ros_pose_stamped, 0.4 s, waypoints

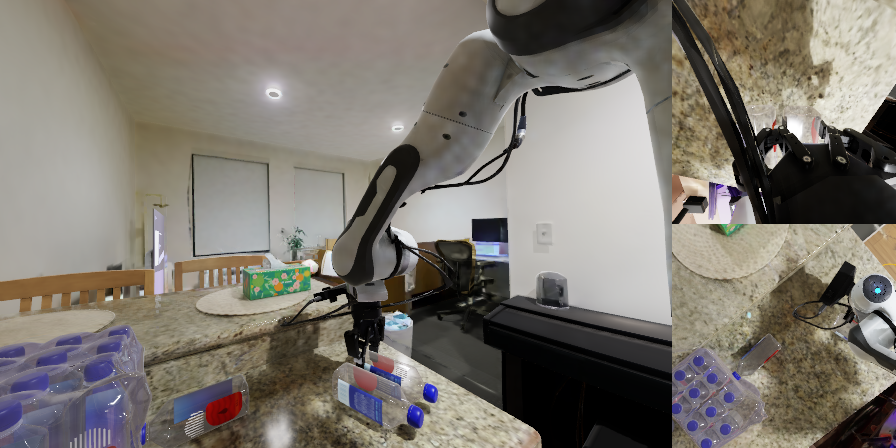R 473 -118 42, 0 0 -100, 9 -100 0, 52. Camera 113 328 363, 72 -70 2, -70 -72 -2
pose: {position: {x: 0.4727, y: -0.1181, z: 0.0419}, orientation: {x: -0.999, y: -0.044, z: 0.000, w: 0.000}}
gripper: {position: 0.0524}

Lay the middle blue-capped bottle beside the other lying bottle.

pose: {position: {x: 0.4734, y: -0.1183, z: 0.0453}, orientation: {x: -0.999, y: -0.044, z: 0.002, w: 0.003}}
gripper: {position: 0.0661}
